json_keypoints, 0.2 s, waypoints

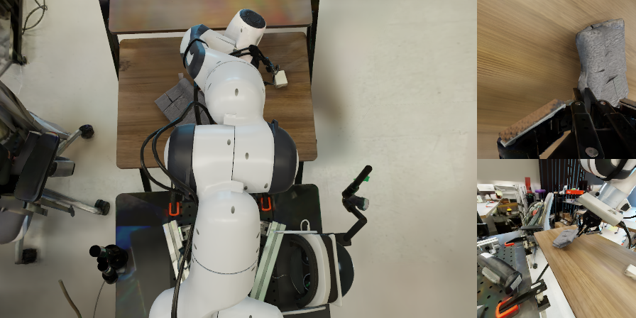R 607 47 88, -19 36 -91, -39 83 41, 8. Camera 99 -47 1297, 25 0 -97, -1 -100 -1
{"arm": {"points": [630.3, 3.9, 197.9, 612.4, 35.4, 82.6, 601.4, 59.0, 94.2]}}

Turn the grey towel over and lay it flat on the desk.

{"arm": {"points": [664.0, -47.3, 167.6, 643.3, -7.0, 56.1, 635.3, 9.1, 65.2]}}
